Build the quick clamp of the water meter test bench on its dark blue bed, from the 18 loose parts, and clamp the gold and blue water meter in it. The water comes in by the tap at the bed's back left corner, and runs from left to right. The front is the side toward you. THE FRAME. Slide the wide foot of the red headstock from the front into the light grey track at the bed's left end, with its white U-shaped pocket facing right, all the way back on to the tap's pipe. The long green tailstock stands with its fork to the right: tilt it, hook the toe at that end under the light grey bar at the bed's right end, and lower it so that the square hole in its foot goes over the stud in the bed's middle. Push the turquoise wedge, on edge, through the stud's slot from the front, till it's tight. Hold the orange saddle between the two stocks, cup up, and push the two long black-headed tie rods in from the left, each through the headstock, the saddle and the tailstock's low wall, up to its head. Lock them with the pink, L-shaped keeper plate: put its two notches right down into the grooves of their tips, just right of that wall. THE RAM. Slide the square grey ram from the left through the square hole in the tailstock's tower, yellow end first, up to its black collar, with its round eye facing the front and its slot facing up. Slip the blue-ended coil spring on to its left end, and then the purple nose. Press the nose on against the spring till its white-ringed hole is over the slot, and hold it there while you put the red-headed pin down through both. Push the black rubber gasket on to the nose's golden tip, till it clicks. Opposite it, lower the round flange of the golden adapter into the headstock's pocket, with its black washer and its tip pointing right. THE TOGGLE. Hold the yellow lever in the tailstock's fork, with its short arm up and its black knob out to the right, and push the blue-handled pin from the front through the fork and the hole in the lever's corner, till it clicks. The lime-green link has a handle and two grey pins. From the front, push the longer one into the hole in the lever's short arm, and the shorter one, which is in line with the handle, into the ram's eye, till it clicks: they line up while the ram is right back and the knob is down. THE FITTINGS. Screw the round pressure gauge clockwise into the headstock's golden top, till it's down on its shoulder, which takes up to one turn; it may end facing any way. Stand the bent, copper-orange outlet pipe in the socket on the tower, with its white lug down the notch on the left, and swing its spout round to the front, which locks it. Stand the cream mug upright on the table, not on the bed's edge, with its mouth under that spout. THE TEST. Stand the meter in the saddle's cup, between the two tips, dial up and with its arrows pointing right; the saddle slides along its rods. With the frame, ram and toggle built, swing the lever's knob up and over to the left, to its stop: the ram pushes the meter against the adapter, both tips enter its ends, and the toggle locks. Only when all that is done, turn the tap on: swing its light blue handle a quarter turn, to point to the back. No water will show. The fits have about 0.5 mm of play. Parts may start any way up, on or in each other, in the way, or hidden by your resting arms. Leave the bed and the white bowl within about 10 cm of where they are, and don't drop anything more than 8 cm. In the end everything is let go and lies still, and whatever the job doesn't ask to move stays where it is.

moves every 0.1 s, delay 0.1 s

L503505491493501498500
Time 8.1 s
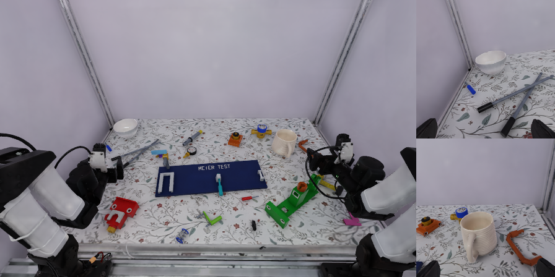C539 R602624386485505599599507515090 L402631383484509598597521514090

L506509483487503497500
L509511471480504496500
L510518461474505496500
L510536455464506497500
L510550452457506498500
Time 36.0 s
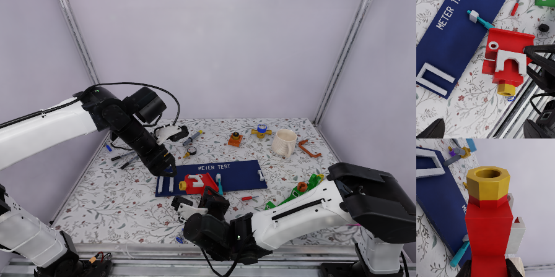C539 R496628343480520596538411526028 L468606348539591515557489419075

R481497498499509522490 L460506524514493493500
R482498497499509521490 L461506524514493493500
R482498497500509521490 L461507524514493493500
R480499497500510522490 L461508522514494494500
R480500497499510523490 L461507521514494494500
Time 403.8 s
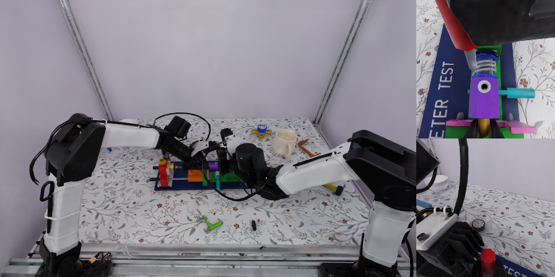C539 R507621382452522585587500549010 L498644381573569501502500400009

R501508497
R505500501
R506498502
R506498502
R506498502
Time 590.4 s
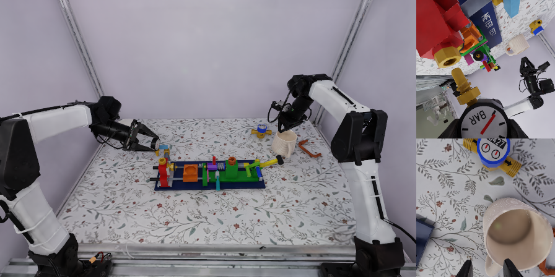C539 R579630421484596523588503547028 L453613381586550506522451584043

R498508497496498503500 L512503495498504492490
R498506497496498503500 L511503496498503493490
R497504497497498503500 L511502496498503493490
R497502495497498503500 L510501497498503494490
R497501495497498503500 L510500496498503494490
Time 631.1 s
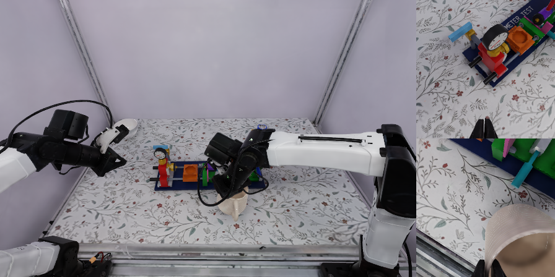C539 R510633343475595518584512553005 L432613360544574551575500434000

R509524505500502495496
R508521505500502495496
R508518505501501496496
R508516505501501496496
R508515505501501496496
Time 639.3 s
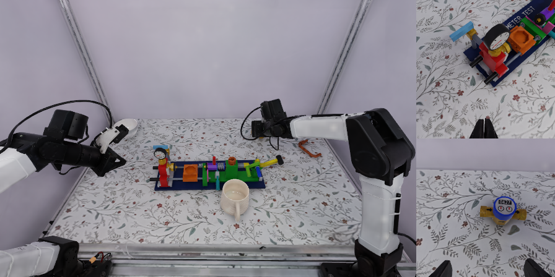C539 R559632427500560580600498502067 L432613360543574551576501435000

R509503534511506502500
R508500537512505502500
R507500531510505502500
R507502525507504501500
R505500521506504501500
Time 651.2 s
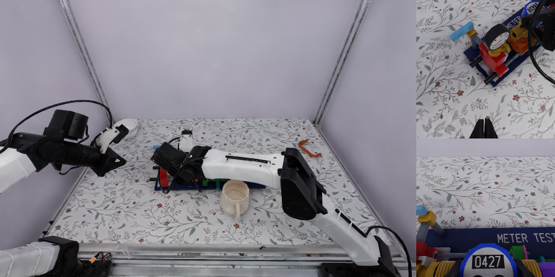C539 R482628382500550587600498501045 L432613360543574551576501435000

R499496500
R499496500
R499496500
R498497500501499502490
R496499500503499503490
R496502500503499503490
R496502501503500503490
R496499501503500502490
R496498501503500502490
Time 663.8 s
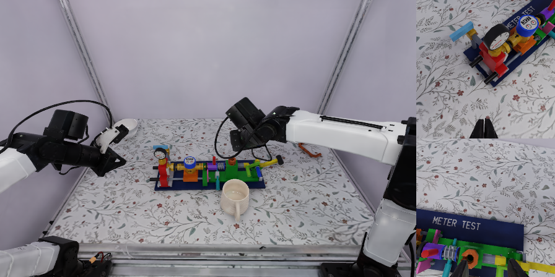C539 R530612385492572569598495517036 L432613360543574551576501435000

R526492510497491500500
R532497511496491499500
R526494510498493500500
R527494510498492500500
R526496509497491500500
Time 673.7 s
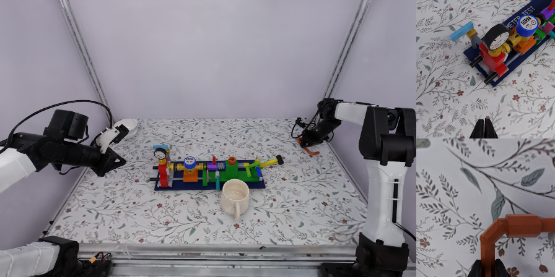C539 R606649420479593531593509536011 L432613360543574551576501435000

R462428488513516517490
R459424489515518518490
R458423493518519519490
R459425494519520519490
R461431495519521520490
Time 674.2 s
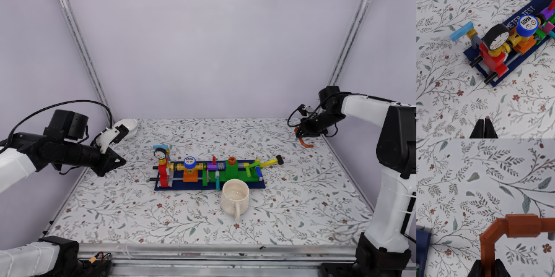C539 R592630413471585545596522519011 L432613360543574551576501435000

R462435496519521520490
R462438496519521521490
R464439496519522521490
R465440496520523521490
R466441496521523521490
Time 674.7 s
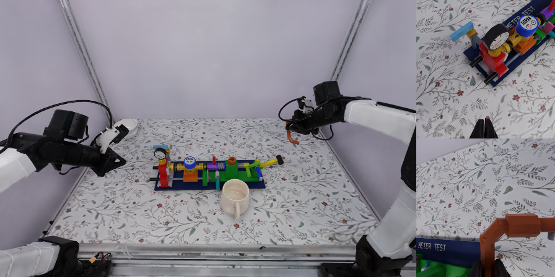C539 R576615407466571561591542502011 L432613360543574551576501435000

R467443496521524522490
R468444496521524522490
R470447496521525523490
R472448496521525523490
R473451495521526524490
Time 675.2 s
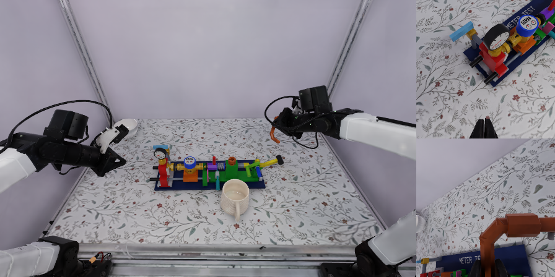C539 R559606401467556576579560490011 L432613360543574551576501435000

R475452494522527524490
R476455493522527525490
R478456492522528526490
R480459492521528526490
R481465492521529527490
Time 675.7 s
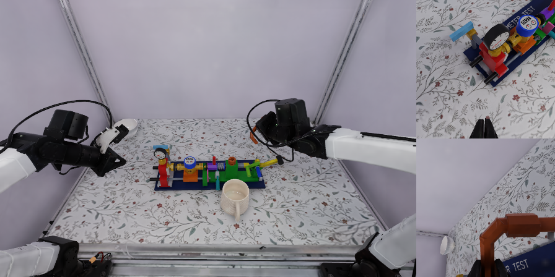C539 R543600395475538589561578484011 L432613360543574551576501435000

R480477492518528526490
R480487491517528525490
R481491490516528525490
R482490488517529526490
R481490488518528527490
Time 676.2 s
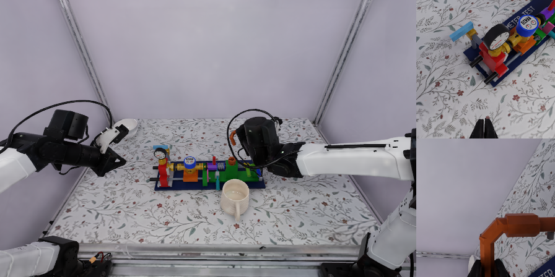C539 R529602389491521597539591484011 L432613360543574551576501435000

R480487487518528528490
R491482492515523523490
R493486491514521521490
R495489491513520519490
R493493492511518517490
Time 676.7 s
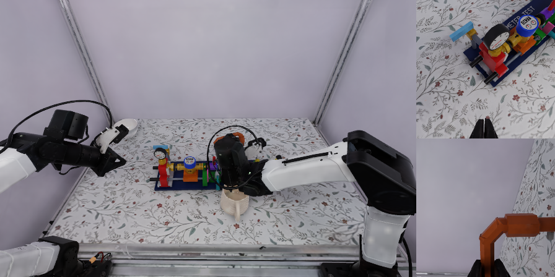C539 R518606385509508599518598491011 L432613360543574551576501435000

R492499492509514514490
R494498491507511512490
R497495494507510512490
R497495495506509511490
R498495496505507508490
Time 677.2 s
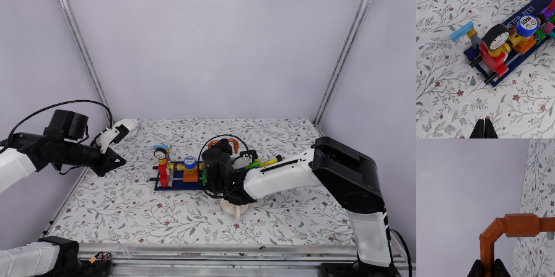C539 R514611383520502598506600496011 L432613360543574551576501435000

R498496496503506506490
R499496496503505505490
R498496497502504504490
R498499497502504503490
R498498497502504502490
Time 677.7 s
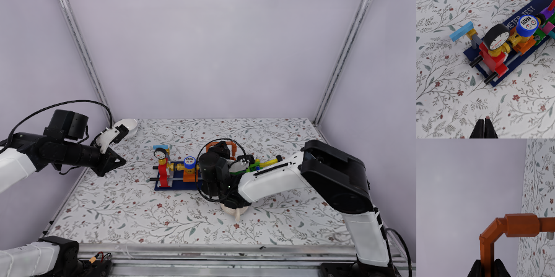C539 R513613382523501597502600498011 L432613360543574551576501435000

R499495498502503503490
R500492498502503502490
R500489498501503502490
R500489498501503502490
R500490498501503501490
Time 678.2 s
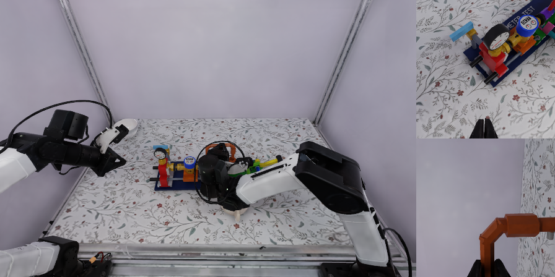C539 R512615382524501597501600499011 L432613360543574551576501435000

R501491498
R501495498
R501496499
R501496500
R500497500
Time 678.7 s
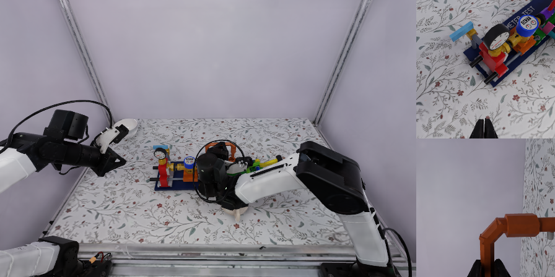C539 R512613382526500597500600500011 L432613360543574551576501435000

R500498500
R500498500
R500498500
R500498500
R500498500
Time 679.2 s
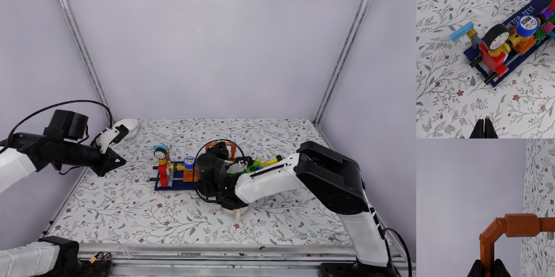C539 R512613382526500596501600500011 L432613360543574551576501435000

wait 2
R499501500
R499504499501499501490
R499506499
R499509499
R499512499
R499515499499499497490
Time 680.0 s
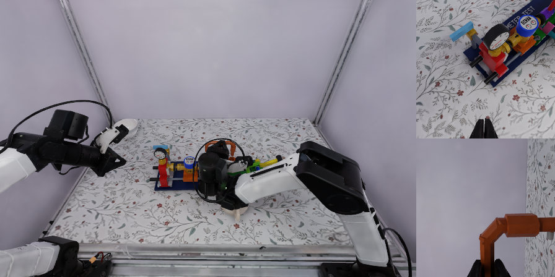C539 R512611382526499597497600502011 L432613360543574551576501435000

R499517499499499496490
R499518499499499496490
R499519500498499495490
R499520500498499495490
R500519500498499495490
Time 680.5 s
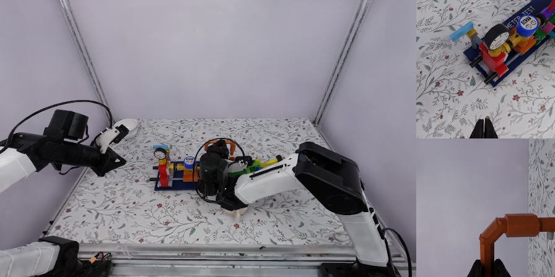C539 R512610382526498597495600503011 L432613360543574551576501435000

R500519500498499495490
R500518500498499495490
R499513500498499496490
R499505500
hold
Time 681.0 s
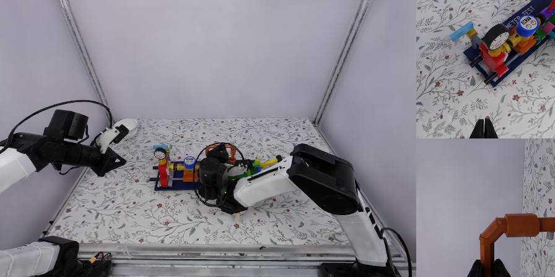C539 R512615381526499597500600501011 L432613360543574551576501435000

hold
hold
hold
R500498500
R500497500
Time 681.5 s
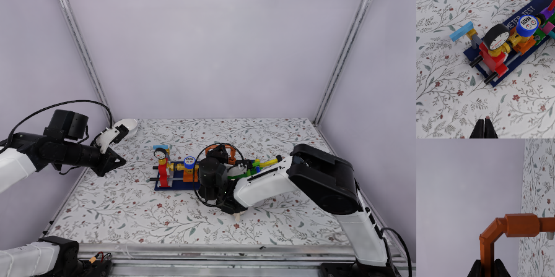C539 R512616382525499597501600501011 L432613360543574551576501435000

R501497500
R501497500
R501496499
R500498500
R500500500
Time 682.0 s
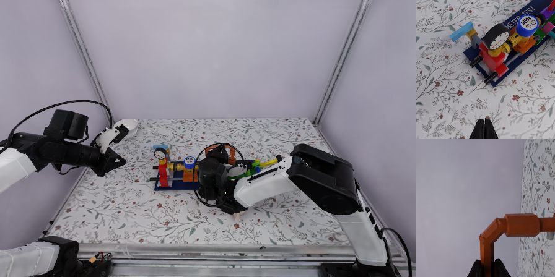C539 R512616381525499597500600501011 L432613360543574551576501435000

R500501500
R499502500
R499504500
R499505500
R499506500
R499508500
R500509500
R500511500
R500511500
R500511500
R500511500
R499510500
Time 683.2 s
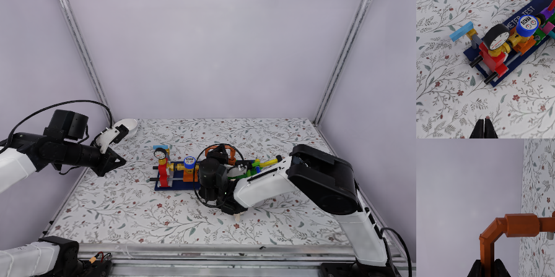C539 R512617381525499597499600501011 L432613360543574551576501435000

R500509500
R499506500
R499502500
hold
hold
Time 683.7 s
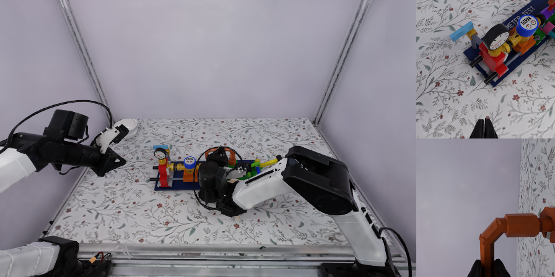C539 R512619381526499597500600501011 L432613360543574551576501435000

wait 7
R501501501
R502503502
R502506502
R502509502
R501509501
R501511502
R501511502
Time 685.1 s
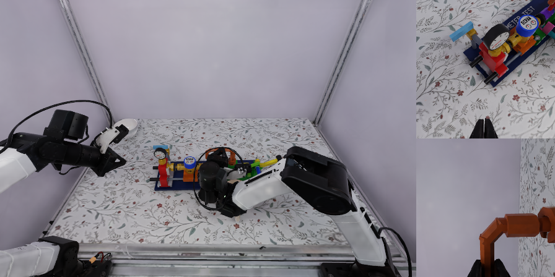C539 R512620381526499596498600502011 L432613360543574551576501435000

R501509501
R501507501
R501507502
R501507502
R501507502
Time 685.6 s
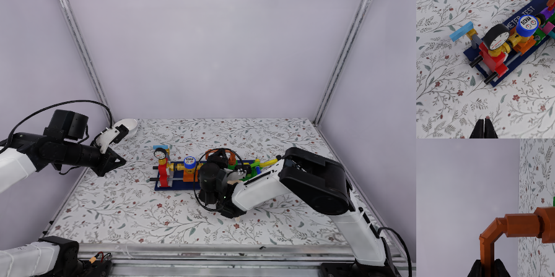C539 R512621381526499596498600502011 L432613360543574551576501435000

R501507502
R500506501
R500506501
R500505500
R500503501
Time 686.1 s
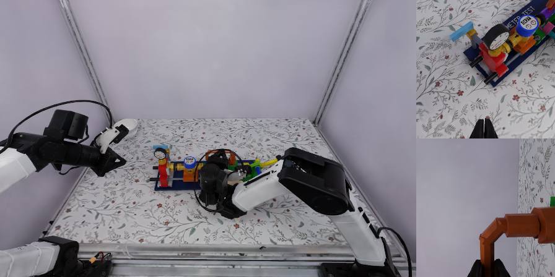C539 R512622381525499597499600502011 L432613360543574551576501435000

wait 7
R498500499500493500490
R495498498501487502490
R495498496501482502490
R496497496501481502490
R496497495501480502490
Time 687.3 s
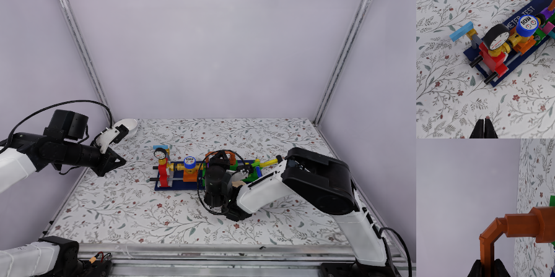C539 R512622380516499599500600501011 L432613360543574551576501435000

R496497495501480502490
R497497495501480502490
R497496495501480502490
R497496495501479502490
R497496495501479502490
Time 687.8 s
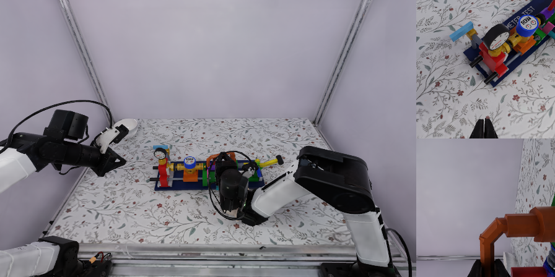C539 R513622378493498600499600502011 L432613360543574551576501435000

R498496494501479502490
R498496494501480502490
R498496494500480501490
R498495495500480501490
R500497496500481501490
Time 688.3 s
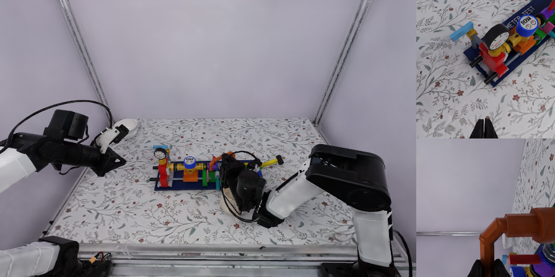C539 R513622376470497595499600502011 L432613360543574551576501435000

R502497497500483501490
R502497498499487501490
R501497499499492501490
R500497500499496501490
R500497501
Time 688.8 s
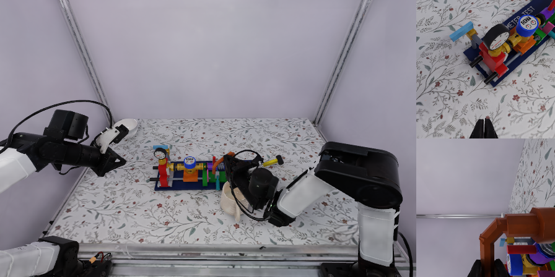C539 R514622375455497589499600503011 L432613360543574551576501435000

R500498501
R500498501
R500498501
R500497501
R500497501
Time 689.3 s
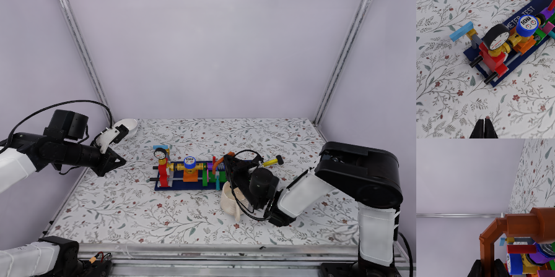C539 R514622375454497589499600503011 L432613360543574551576501435000

R500497501
R500497501
R500497501
R500497501
R500497501
R499497499499493501490
R498498496499487500490
R499498494499482500490
R500498494500481500490
R500498494501480500490
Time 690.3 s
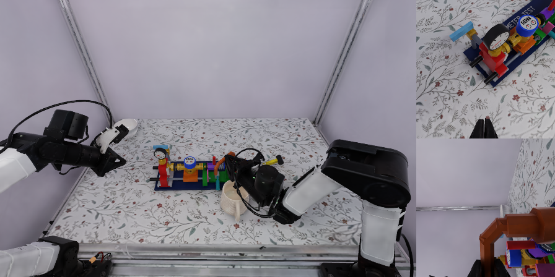C539 R515622374445499583499600500011 L432613360543574551576501435000

R501498493501480500490
R501500493501480500490
R501500493501480499490
R502500494501481499490
R502500494501481499490
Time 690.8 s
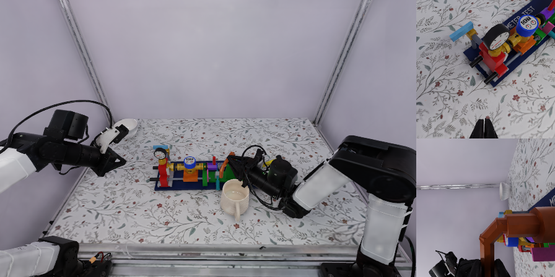C539 R517622373426499568499600500011 L432613360543574551576501435000

R502500494501481499490
R503501494501481499490
R503501494501481499490
R503501495501481499490
R503501495501481499490
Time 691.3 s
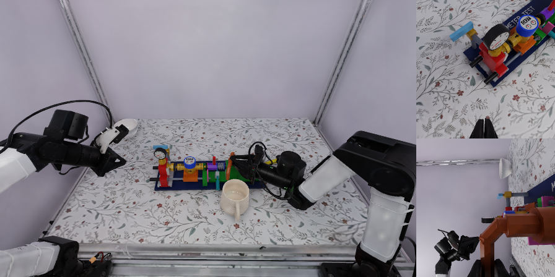C539 R519622372413500548499600499011 L432613360543574551576501435000

R503502495501480500490
R504501497502482500490
R504500499502484501490
R503500500502488501490
R502500500502493501490
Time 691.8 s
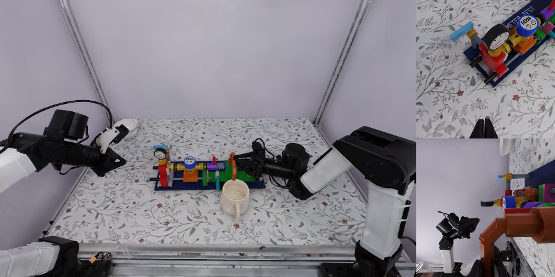C539 R521622372404500528500600499011 L432613360543574551576501435000

R500500500502497500490
hold
hold
hold
R500498500501499501523
R500497499501499501523
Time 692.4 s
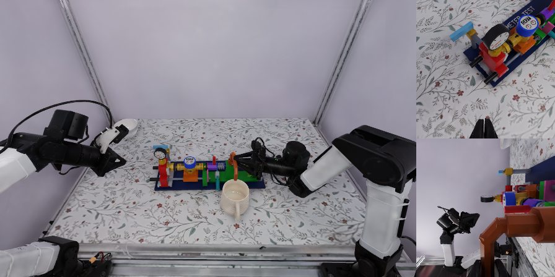C539 R521622372403500524500600499012 L432613360543574551576501435000

R505497497501499501520
R512490499505502502500
R519486500506504502500
R525486499505504501500
R527479499506504501500
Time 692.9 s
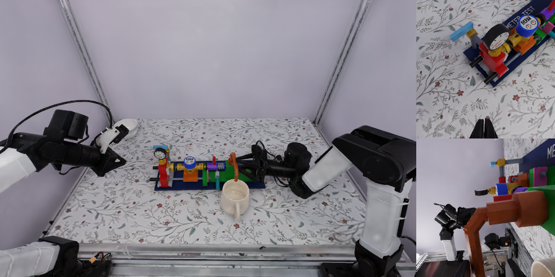C539 R524626369402504520502600490033 L432613360543574551576501435000

R524465499511503502500
R517457500519498500500
R513459500524493496500
R512467503527489492500
R511471506529487489500
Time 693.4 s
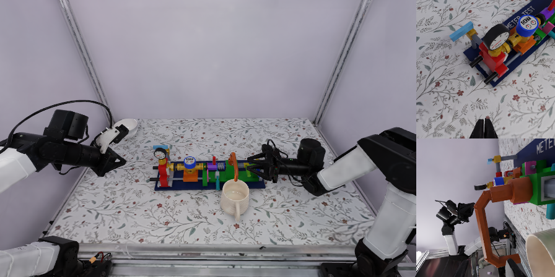C539 R533622367402508516506599490033 L432613360543574551576501435000

R512473508530486488500
R513478507529486487500
R515485506528486485500
R516491505528486483500
R518495501527484482500
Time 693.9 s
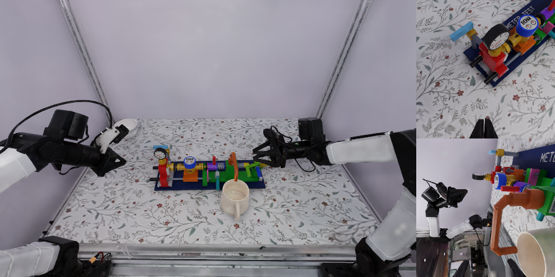C539 R538615371402519502519597513033 L432613360543574551576501435000

R520499499526482481500
R522505498525480480525
R525507498525479479525
R527507497526478479516
R528505496526476479500
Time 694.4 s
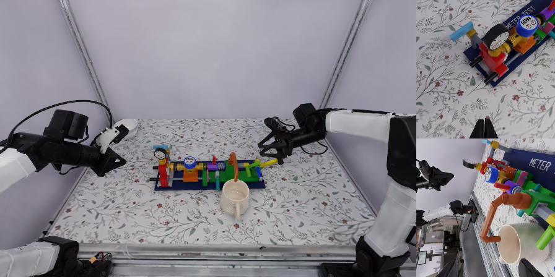C539 R543613374407536491530588535057 L432613360543574551576501435000

R527506495525476479500
R527507495524476479500
R526508497524476480500
R527508501524476480500
R527509505525477480500
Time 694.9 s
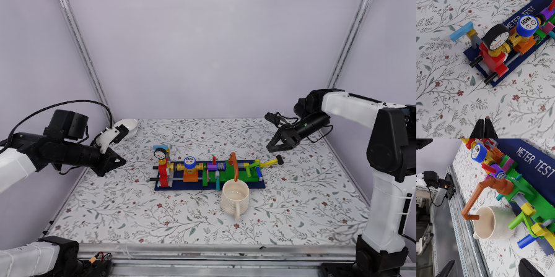C539 R551614375419555481535572559057 L432613360543574551576501435000

R526510508525477480500
R525510510525477480500
R525510512526476480500
R524511513526476480500
R523512514525476480500
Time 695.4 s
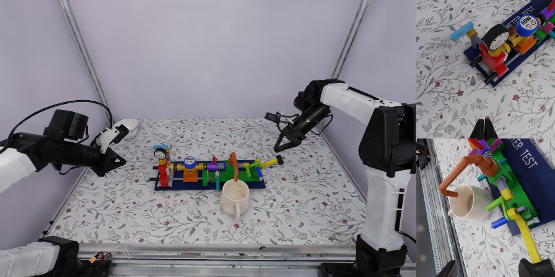C539 R558616377435573479532552579057 L432613360543574551576501435000

R522512515525477479500
R520512517525477479500
R517511516526477479500
R515509518526477480500
R513505519523481484500
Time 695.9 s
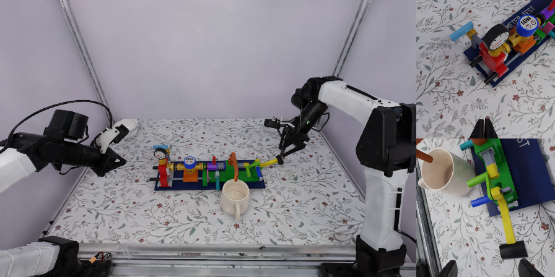C539 R564621378455587481522532592057 L432613360543574551576501435000

R512503517523482485500
R512503516523483485500
R510501514521484486500
R507496512521484487500
R505492511521485488500
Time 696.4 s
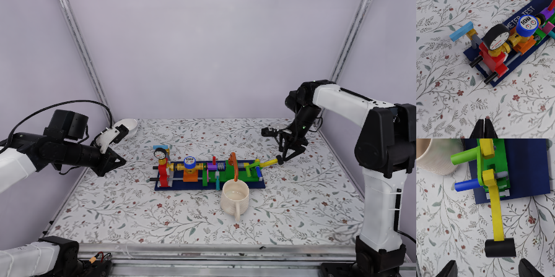C539 R566627380470594485512519598057 L432613360543574551576501435000

R505492509520485488500
R505490510518488490500
R504488512517490493500
R505487513515493495500
R504487512514493496500
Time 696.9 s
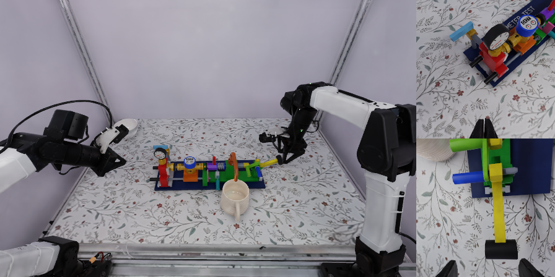C539 R567629379478597490504511599057 L432613360543574551576501435000

R504486512513494496500
R503486512513494497500
R502487510511495497500
R502491507508496498500
R501497504504498498500
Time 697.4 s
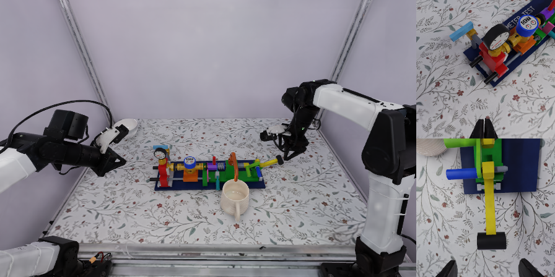C539 R567625381481598499500502600057 L432613360543574551576501435000

R501502502
R500503501
R499503499
R499503499
R499503499
